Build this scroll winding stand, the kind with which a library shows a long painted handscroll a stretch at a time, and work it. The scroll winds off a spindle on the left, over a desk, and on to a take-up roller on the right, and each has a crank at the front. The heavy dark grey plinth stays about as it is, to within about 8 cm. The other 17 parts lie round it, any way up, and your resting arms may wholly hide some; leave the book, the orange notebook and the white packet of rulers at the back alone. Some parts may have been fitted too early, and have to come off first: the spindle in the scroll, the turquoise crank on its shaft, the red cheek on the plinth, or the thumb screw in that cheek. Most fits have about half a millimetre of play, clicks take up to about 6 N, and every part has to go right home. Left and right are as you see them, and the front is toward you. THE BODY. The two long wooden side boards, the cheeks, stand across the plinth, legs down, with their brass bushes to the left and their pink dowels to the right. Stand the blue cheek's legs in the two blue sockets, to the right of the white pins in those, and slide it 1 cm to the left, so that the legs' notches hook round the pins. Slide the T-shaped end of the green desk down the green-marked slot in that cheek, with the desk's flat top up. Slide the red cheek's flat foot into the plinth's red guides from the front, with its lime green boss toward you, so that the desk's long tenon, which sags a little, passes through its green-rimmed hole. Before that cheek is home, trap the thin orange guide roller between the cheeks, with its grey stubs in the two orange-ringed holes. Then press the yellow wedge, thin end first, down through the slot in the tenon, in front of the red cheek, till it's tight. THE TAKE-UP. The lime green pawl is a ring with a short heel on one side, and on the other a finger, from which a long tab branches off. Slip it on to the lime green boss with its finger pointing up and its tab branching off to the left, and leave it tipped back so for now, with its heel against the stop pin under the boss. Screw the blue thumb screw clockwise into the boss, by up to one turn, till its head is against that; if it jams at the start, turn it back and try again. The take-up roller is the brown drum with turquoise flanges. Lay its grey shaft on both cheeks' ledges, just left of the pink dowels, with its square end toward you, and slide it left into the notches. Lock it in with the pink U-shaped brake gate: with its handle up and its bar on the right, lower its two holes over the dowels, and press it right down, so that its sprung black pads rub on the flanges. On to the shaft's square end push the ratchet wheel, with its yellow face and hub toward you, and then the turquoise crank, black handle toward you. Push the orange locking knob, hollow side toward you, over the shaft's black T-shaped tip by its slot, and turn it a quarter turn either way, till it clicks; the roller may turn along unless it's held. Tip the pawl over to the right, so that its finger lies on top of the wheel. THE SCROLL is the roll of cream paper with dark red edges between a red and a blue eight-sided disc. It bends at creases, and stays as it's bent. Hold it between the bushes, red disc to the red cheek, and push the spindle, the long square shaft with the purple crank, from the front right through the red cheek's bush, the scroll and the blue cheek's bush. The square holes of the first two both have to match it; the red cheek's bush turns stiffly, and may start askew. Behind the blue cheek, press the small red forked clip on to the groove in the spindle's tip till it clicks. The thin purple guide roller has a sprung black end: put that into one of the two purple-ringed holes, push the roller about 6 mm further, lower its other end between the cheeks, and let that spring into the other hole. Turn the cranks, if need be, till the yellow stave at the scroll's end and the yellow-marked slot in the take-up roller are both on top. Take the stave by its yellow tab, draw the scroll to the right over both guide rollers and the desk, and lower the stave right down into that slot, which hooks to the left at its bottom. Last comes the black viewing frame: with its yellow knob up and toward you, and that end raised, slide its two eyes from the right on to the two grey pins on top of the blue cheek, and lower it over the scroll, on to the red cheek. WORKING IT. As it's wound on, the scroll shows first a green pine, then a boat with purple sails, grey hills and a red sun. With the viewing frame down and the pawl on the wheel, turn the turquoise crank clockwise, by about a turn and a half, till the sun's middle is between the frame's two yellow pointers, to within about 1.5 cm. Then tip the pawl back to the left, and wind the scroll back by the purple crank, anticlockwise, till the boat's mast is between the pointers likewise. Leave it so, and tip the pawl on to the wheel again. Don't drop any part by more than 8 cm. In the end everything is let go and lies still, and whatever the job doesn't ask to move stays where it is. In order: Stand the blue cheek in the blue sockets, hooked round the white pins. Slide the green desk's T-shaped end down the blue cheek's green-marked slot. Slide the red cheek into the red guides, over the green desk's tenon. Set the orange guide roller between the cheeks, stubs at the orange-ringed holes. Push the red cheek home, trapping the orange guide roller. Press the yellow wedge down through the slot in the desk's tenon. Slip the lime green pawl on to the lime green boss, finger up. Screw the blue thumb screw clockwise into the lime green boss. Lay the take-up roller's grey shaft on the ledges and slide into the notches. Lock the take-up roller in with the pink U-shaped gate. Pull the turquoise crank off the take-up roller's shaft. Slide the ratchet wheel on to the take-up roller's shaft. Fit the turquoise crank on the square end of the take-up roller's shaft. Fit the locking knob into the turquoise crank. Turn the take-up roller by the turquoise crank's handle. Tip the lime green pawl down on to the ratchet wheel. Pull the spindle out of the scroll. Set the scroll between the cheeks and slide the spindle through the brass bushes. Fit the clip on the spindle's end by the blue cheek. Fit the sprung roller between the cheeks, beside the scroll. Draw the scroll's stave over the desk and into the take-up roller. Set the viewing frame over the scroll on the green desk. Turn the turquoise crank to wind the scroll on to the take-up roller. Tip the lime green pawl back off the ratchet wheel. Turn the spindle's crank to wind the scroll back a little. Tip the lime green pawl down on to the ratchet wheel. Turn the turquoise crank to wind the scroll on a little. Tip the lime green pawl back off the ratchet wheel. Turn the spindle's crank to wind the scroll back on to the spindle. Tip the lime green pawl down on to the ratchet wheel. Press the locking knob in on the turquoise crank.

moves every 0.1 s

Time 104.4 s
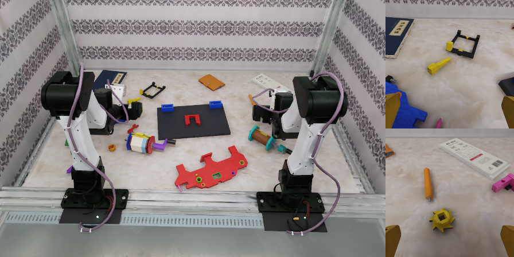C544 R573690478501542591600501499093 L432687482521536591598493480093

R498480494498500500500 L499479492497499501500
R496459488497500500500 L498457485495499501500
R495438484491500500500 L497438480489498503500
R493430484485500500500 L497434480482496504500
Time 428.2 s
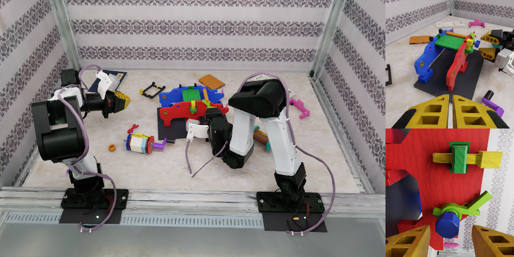C544 R514682463487506599499400506038 L444659452583529548550500413000

R500502508497502494500
R500503505497501494500
R500499505499501496500
R500496505
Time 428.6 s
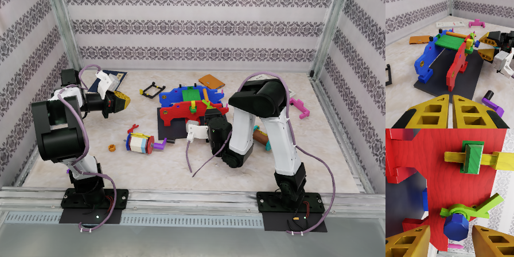C544 R514684464487509599495400509038 L444659452583529548550500413000

R499494505
R499494504
R499494504
R499494504
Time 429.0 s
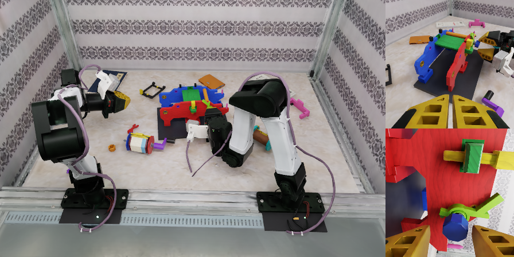C544 R514684464488509599495401509038 L444659452583529548550500413000

R499495503
R499498502
hold
hold
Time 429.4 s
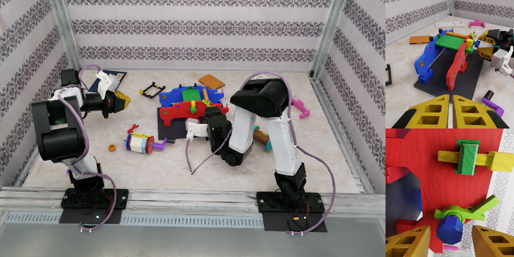C544 R514683465488509599494401508037 L444659452583529548550500413000

hold
R499500500500500500463
R499500500500500500463
R500500500500500500479
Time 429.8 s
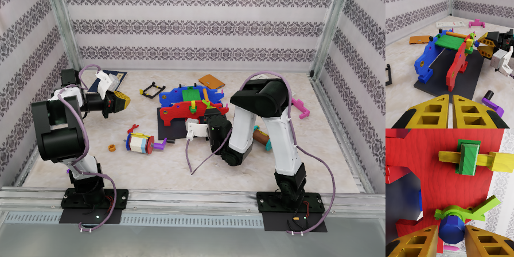C544 R514683465488509599494401508023 L444659452583529548550500413000

R500500500500500500479
R500500500500500500479
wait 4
R500499501499501507490
R500497502498501514490
R500498502496503534490
R500498502495504551490
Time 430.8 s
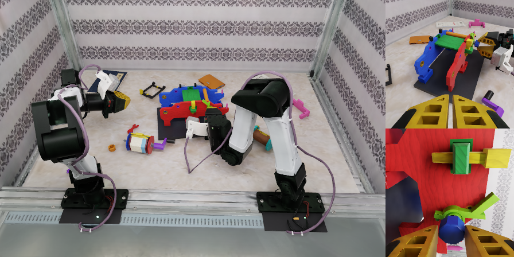C544 R514683465488510599508401511023 L444659452583529548550500413000

R500498502494505564490
R500498502493506570490
R500498502493506573490
R501498503493506575490
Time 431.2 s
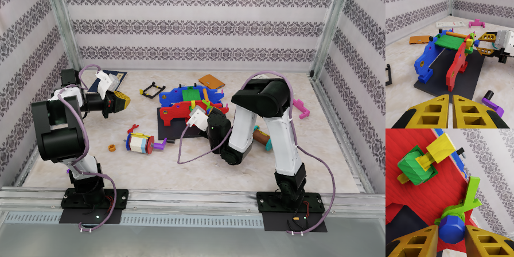C544 R513683465488509599563424515023 L444659452583529548550500413000

R501499503493506576490
R501499503492506578490
R501499503492506578490
R501499503492506578490
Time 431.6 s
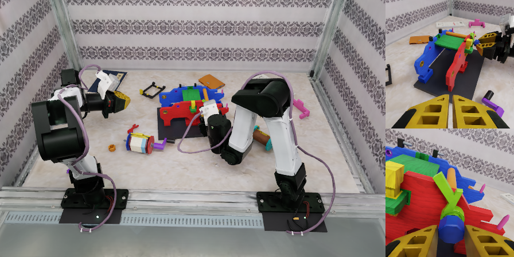C544 R514682465488509599597482514023 L444659452583529548550500413000

R501499503492506579490
R501499503492506578490
R501500503492506577490
R501499504492506578490
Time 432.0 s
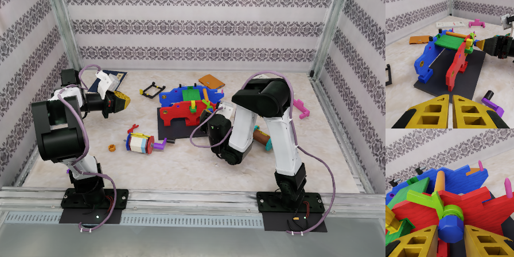C544 R514682465488508599587549507022 L444659452583529548550500413000

R501499504493505567490
R501499503495505557490
R501499503496505548490
R501499502496504545490
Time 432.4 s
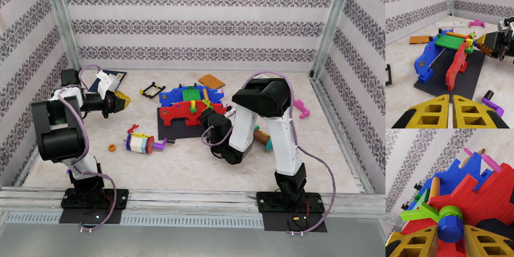C544 R514682466488508599556583500022 L444659452583529548550500413000

R501499502496504544490
R500500500500500500490
R500500500500500500490
hold
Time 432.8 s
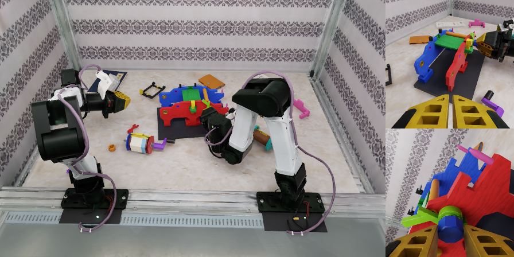C544 R514682466488508599544590498022 L444659452583529548550500413000

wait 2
R500500500499501505490
R500500500499501510490
R500500500498501515490
R500500500498501519490
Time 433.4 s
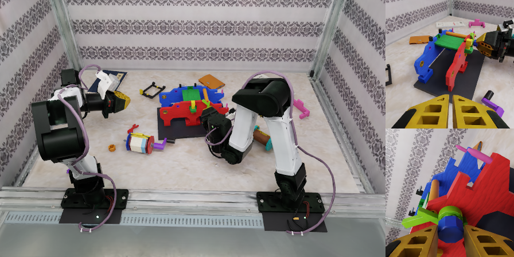C544 R514682466488508599541591498022 L444659452583529548550500413000

R500500500498502522490
R500500500497502524490
R500500500497502526490
R500500500497502528490
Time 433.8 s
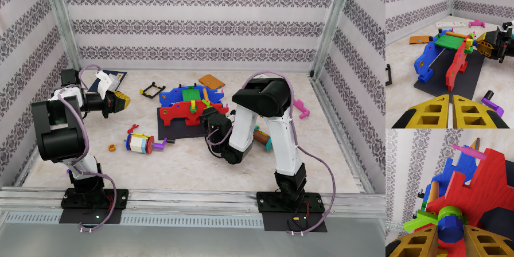C544 R514682466488508599530595496022 L444659452583529548550500413000

R500500500500500500490
R500500500500500500490
hold
R500500499
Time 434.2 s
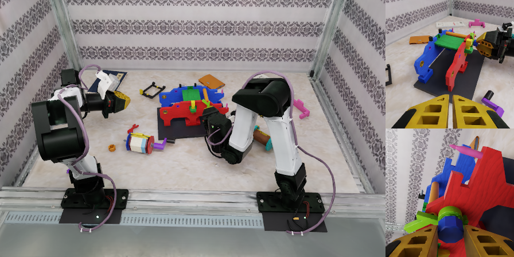C544 R514682466488508599528596496022 L444659452583529548550500413000

hold
R501500499499501506490
R500500499499501512490
R500500499499501511490
R500500499499501511490
R500500499499500510490
R500500499499500509490
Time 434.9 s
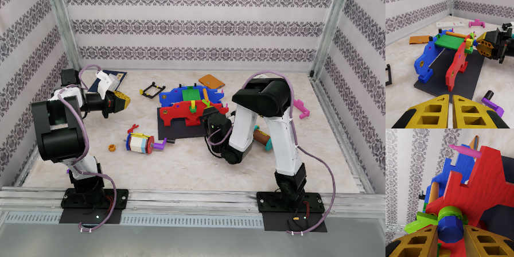C544 R514682466488508599526596495022 L444659452583529548550500413000

R500500499499500509490
R501501499501501501490
R502501500503501492490
R502501499505499473490
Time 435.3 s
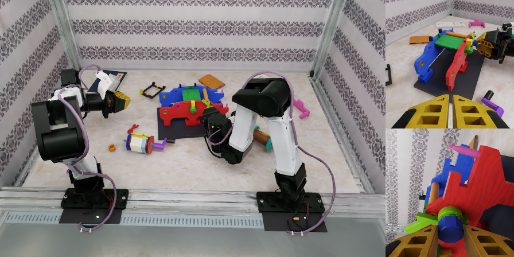C544 R514682466488508599526596495022 L444659452583529548550500413000

R502501499506498456490
R501501499508497442490
R501501499508496436490
R502501499509496432490
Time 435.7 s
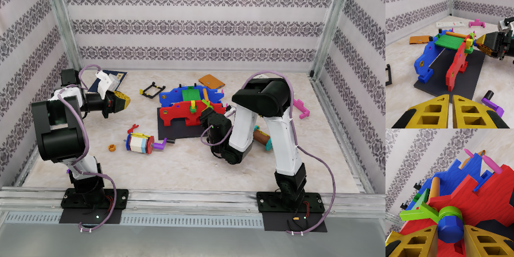C544 R514682466488508599566575502022 L444659452583529548550500413000

R502501499509496431490
R501500499509495428490
R501500499509495425490
R500500499507496443490
